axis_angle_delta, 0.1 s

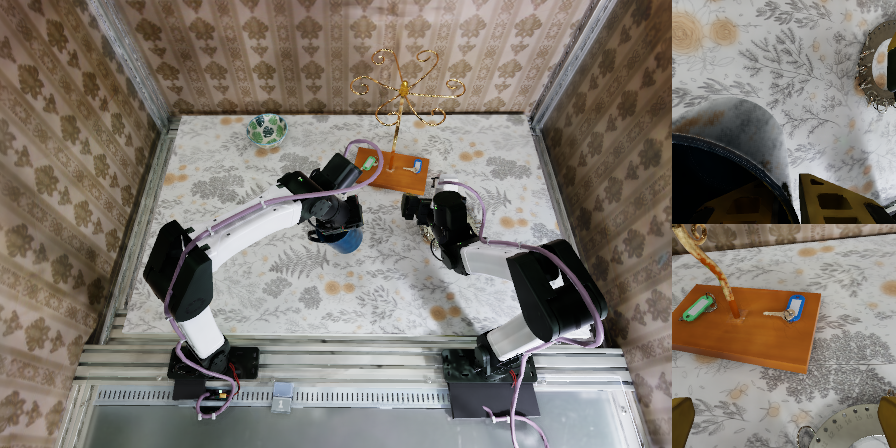R 387 -197 104, 89 8 -45, 4 -99 -11, 92. L 285 -5 156, 25 -40 -88, 4 -91 42, 7. Camera -178 12 966, 49 2 -87, 2 -100 -2

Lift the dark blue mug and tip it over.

right position: -3.4 1.3 2.1; rotation: 0.33 -0.28 0.90 11.0; gripper: 9.3
left position: -0.4 -0.2 0.6; rotation: -0.97 -0.08 0.21 10.0; gripper: 0.0
